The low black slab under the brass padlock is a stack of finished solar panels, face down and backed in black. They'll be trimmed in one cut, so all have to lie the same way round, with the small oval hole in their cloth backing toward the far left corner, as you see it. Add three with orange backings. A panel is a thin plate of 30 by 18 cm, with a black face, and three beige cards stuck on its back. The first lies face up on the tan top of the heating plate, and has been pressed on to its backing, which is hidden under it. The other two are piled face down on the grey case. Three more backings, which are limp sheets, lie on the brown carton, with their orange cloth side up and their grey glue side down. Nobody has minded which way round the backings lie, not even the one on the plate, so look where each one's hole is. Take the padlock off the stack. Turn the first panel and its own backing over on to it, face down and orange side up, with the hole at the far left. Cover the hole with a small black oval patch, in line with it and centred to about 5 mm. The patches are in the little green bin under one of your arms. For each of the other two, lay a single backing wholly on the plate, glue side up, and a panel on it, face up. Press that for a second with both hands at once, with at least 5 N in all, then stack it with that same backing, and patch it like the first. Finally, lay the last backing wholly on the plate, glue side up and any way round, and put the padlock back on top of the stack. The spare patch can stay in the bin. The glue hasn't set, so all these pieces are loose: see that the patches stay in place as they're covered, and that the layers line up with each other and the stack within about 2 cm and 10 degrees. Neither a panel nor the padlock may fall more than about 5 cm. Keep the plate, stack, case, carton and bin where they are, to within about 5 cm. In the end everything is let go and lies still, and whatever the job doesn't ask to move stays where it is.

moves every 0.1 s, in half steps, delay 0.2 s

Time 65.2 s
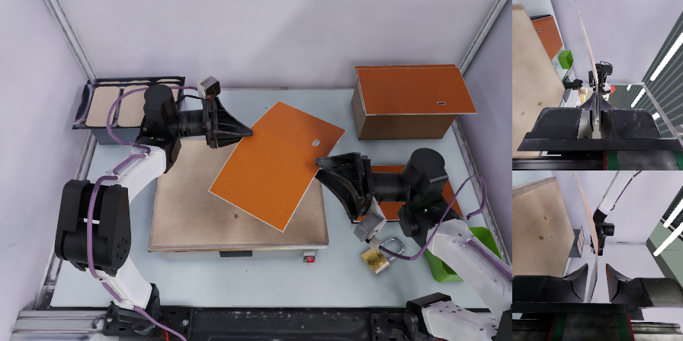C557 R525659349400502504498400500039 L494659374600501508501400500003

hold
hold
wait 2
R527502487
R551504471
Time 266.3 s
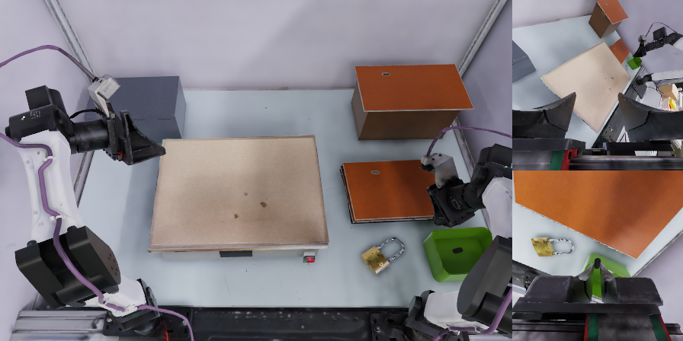C557 R603712348477592531584502554012 L443659368580536549561453436086

R453484570505444503490
R451482570505444505490
R452484566505442505490
R450484563503442505490
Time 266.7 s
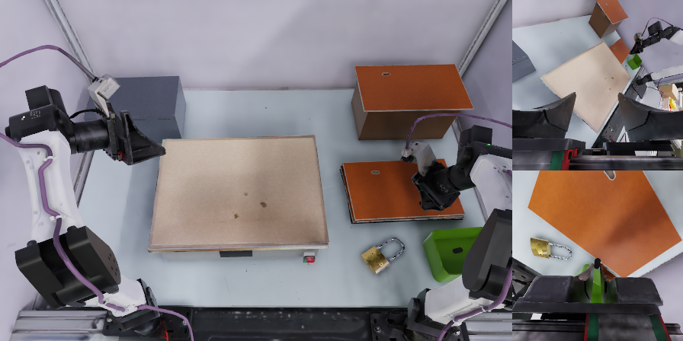C557 R598712359470592524566502575012 L443659368580536549561453436086

R450484563503442505490
R449484559501442506490
R449486559501442506490
R448486555501442506490
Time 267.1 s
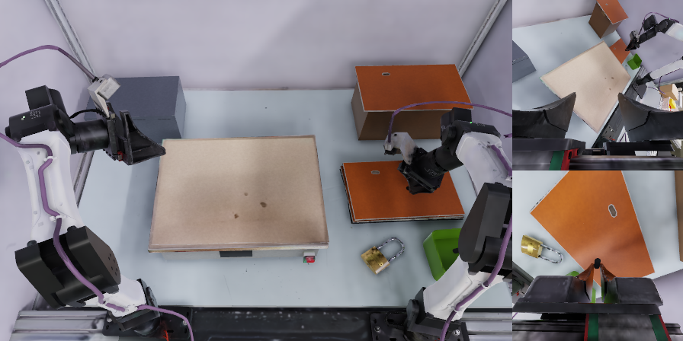C557 R592713371465592517543500590012 L443659368580536549561453436086

R459486532501458506490
R462486525498460508490
R465484522496464507490
R465484530496464507490
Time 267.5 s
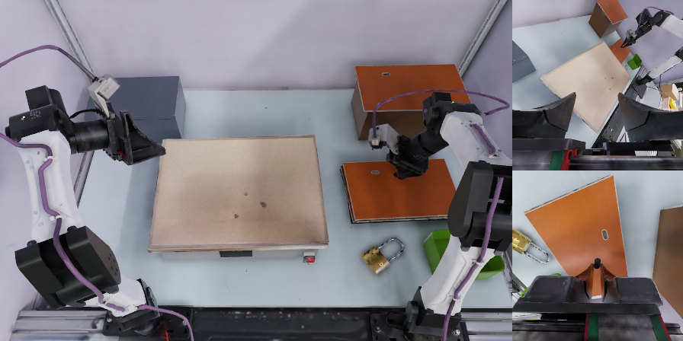C557 R587713379462592509522500597012 L443659368580536549561453436086

R470486516496474507490
R468488506496476507490
R471484502496480507490
R474484509499480506490
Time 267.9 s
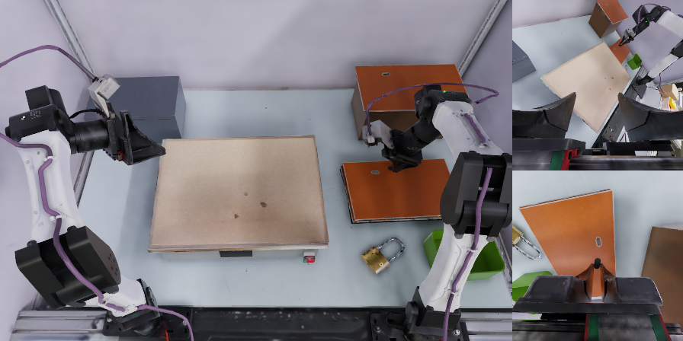C557 R585713384461592503507500600012 L443659368580536549561453436086

R473486511497482505490
R474488507496482507490
R476486507494484507490
R478486506496484507490
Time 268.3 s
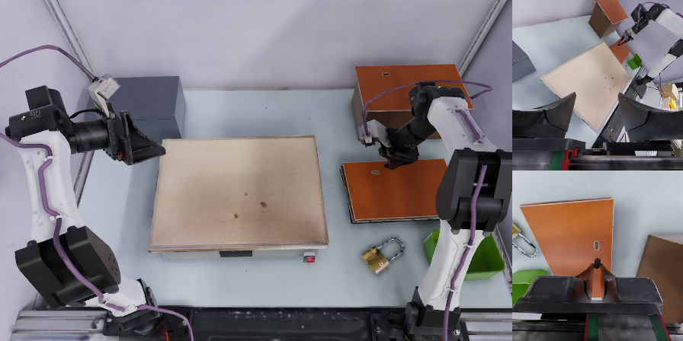C557 R583713387461592500498499600012 L443659368580536549561453436086

R480486500494488507490
R481486494495492505490
R484486491495494505490
R486486491497496505490
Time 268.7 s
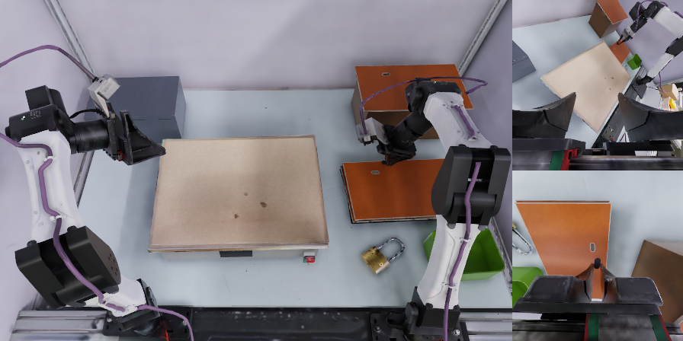C557 R582713389461592498493500600012 L443659368580536549561453436086

R487486491497498505490
R487486493497498505490
R487488493497498505490
R489490496
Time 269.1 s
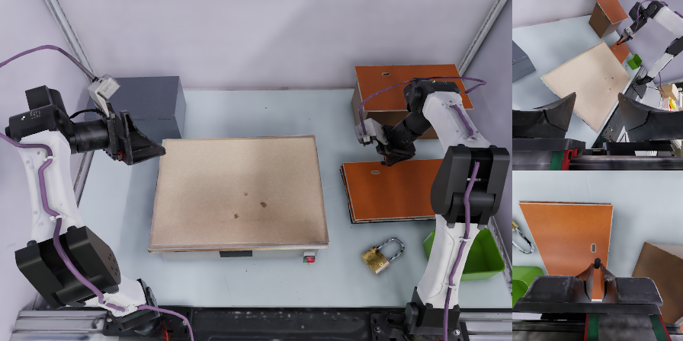C557 R582713388461592496492501600012 L443659368580536549561453436086

R493498496
R496502497
hold
hold
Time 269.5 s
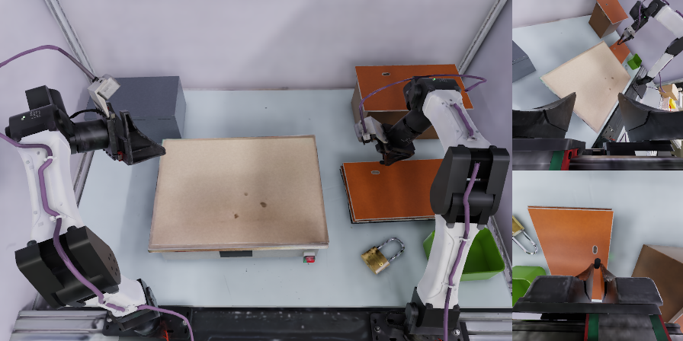C557 R580711387459591495491502600012 L443659368580536549561453436086

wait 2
R494514499
R487524495
R485526495502498500490
R485526495
R487516504506500499490
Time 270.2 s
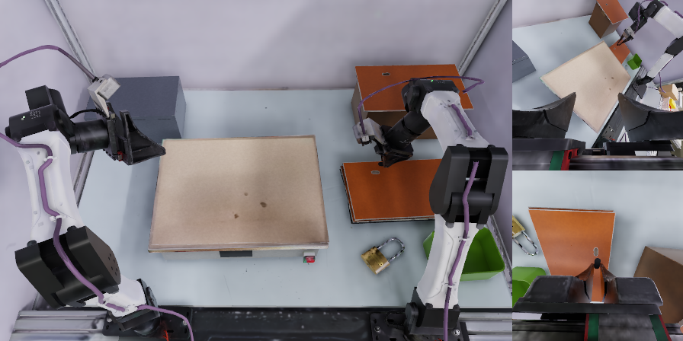C557 R579714386459591492490504599012 L443659368580536549561453436086

R489514504508500500490
R489508504508500500490
R491506502506502499490
R497502505508502500490
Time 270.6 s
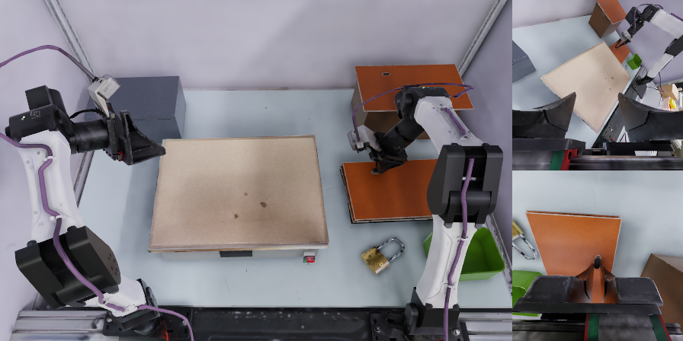C557 R576718385459591491488504599012 L443659368580536549561453436086

R499502506508504500490
R501504504506504499490
R501500504506504499490
R501498504506504499490
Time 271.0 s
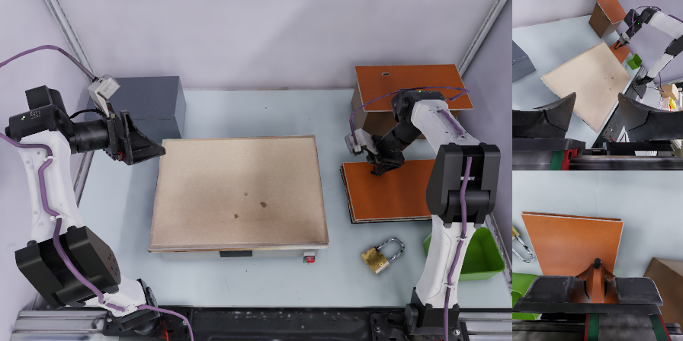C557 R576720385459591491487504599012 L443659368580536549561453436086

R501498504506504499490
R501496504506504499490
R501496504506504499490
R501496504506504499490
R499496504506502499490
